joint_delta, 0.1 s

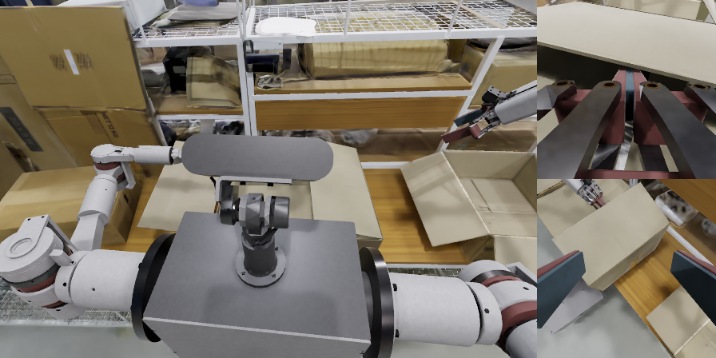R joints 64 23 -33 -95 134 79 -25, 464 -403 583, 37 53 -76, 81 -58 0, 78. L joints 3 71 5 -102 -64 32 -27, 586 -88 308, 29 -77 -56, -94 -35 0, 0. Torso joints 631. Base. Head 0 47. Camera -130 -41 981, 71 10 -70, 10 -99 -3

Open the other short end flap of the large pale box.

R500500500500500500500501 L487506496501485507500500 B500500500 E500499
